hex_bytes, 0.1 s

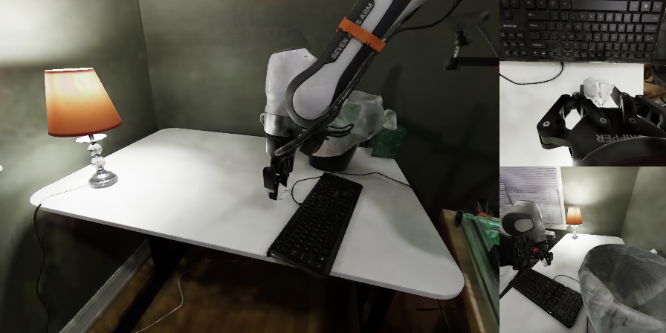R 80 355 562, 0 100 0, -52 0 -86, 57. Camera 442, 0 45 89, 100 -1 0

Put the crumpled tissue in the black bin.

800800800800800800D14
